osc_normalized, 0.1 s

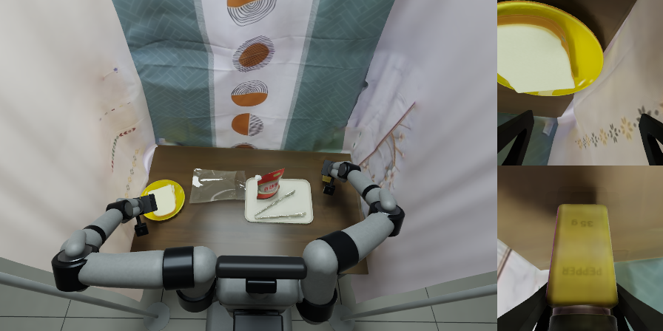R 537 -362 97, 51 -16 -85, 30 95 0, 43. L 333 454 141, 44 19 -88, -31 95 5, 89. Camera -120 32 1186, 53 -1 -85, 0 -100 1

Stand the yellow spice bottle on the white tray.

[0.002, 0.007, 0.003, 0.000, 0.000, 0.000, 0.19, 0.000, 0.000, 0.000, 0.000, 0.000, 0.000, -0.99]
